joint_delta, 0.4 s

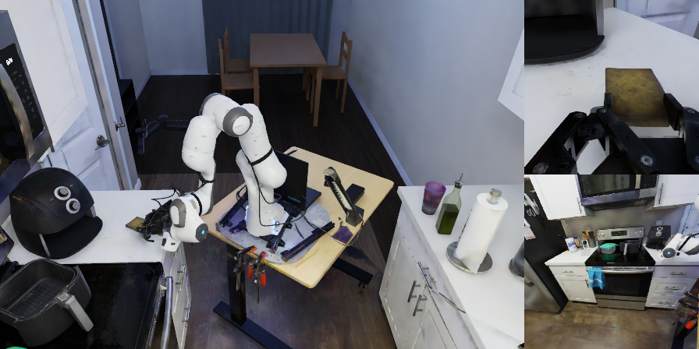R joints -13 13 -5 -148 -105 117 -16, 379 -335 54, 7 -94 -32, -100 -7 -2, 58. Camera 1107 802 1160, -67 -48 -56, -58 81 0

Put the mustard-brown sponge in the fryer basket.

R471529481580440571444460
